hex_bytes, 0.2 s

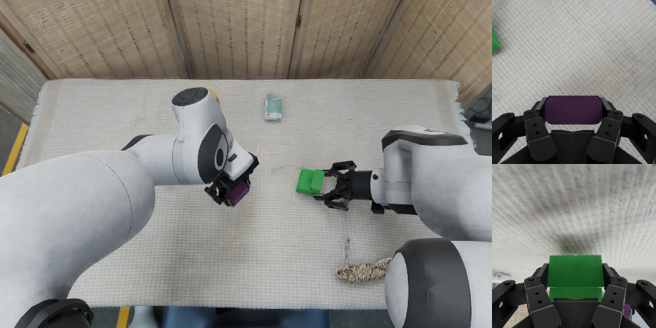R 201 820 284, -74 63 23, -30 0 -95, 59. L -30 769 246, 23 94 -26, -68 -4 -73, 59. Camera 866, -1 92 39, 100 1 0

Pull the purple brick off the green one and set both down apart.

8588557BA75080B779C5278492A8367EB7FA804C76
